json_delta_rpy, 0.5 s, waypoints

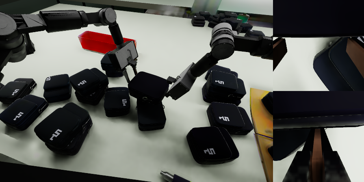R 546 -92 154, 19 35 -92, 88 -47 0, 0. L 641 88 163, -16 -31 -94, -89 46 0, 61. Base. Head 6 47. Camera 132 8 612, 68 8 -73, 11 -99 0

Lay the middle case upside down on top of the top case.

{"right": {"position": {"x": -0.1, "y": 1.9, "z": 1.7}, "rotation": {"roll": 0.4, "pitch": -0.2, "yaw": 0.2}}, "left": {"position": {"x": -1.9, "y": -2.3, "z": 1.4}, "rotation": {"roll": -0.4, "pitch": 0.2, "yaw": 0.0}, "grip": 0.82}, "base": {"forward": 0.0, "left": 0.0, "turn_left": 0.8}}
